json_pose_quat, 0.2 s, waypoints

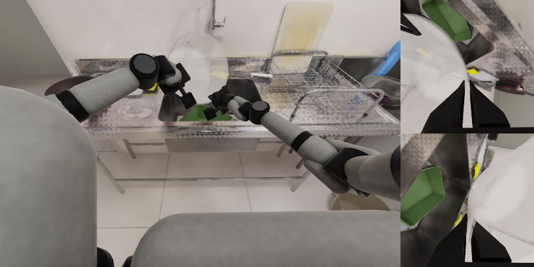R 680 7 385, 75 59 -31, 10 36 93, 5. L 620 154 471, 65 12 -75, -49 82 -29, 9. Base. Camera 63 56 795, 69 0 -72, -1 -100 -1
{"right": {"position": [0.680, 0.007, 0.385], "rotation": [0.316, 0.270, 0.762, 0.496], "gripper": 0.005}, "left": {"position": [0.620, 0.154, 0.471], "rotation": [0.352, -0.295, 0.887, -0.048], "gripper": 0.009}, "base": [0.000, 0.000, 0.000]}

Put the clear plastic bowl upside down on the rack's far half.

{"right": {"position": [0.679, -0.009, 0.365], "rotation": [0.313, 0.284, 0.769, 0.479], "gripper": 0.000}, "left": {"position": [0.625, 0.155, 0.484], "rotation": [0.363, -0.296, 0.882, -0.051], "gripper": 0.025}}
